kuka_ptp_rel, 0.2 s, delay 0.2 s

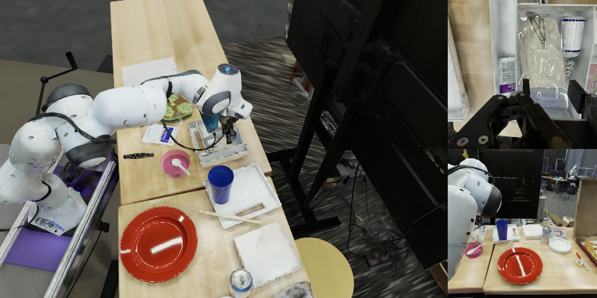R joints -8 38 49 -93 -32 117 22, 577 354 75, 0 0 -100, -47 88 0, 50. Camera 691 -419 1035, -10 59 -80, 99 16 0

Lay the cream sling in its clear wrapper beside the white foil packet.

PTP_REL {A1 0.49, A2 0.43, A3 -0.56, A4 -0.22, A5 -0.25, A6 0.73, A7 0.29}
GRIP(50.5)
